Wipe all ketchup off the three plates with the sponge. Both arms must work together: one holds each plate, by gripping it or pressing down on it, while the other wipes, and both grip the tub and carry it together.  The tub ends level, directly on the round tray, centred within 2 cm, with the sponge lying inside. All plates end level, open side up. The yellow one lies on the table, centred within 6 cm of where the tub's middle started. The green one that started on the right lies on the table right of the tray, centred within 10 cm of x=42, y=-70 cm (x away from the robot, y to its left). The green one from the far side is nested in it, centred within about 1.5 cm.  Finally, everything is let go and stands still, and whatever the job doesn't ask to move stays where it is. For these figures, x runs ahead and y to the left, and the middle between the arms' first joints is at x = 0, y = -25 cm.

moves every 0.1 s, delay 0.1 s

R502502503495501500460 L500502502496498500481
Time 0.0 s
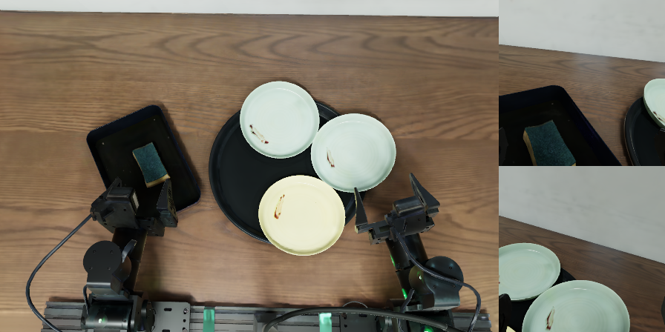C571 R558680297477510597595481524096 L446684302513519597598483491095

R505504506491501501460 L500504503491496499481
R510504512482503501460 L498506507483491498490
R513495516478504502473 L495498510479486498500
R515490521473504503485 L492495514475480497500
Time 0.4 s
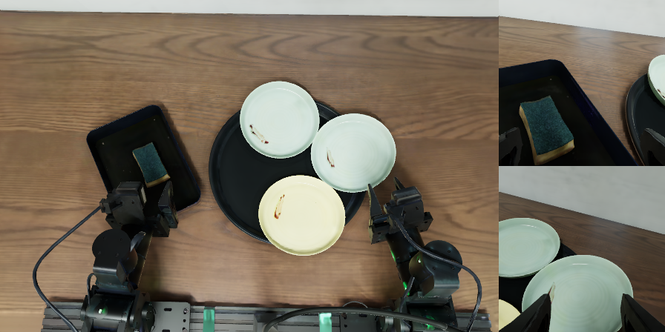C571 R560687299481529594596486524039 L448691303512537592598482495077

R517491525470504504500 L489496517473476497500
R518492528469504504500 L489495519472474497500
R517491530470504504500 L490494521473474497500
R518490531471504503500 L494492522477476497500
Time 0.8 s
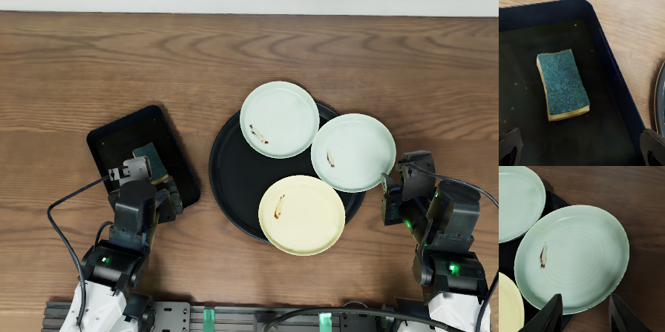C571 R566691304484568572598502520031 L447697306495573568597488521077

R520492533471504503500 L497493522480478496500
R522491535471505502500 L499490520488483497500
R524494536471505501500 L499490519493486497500
R524496535473505500500 L499490514499491498500
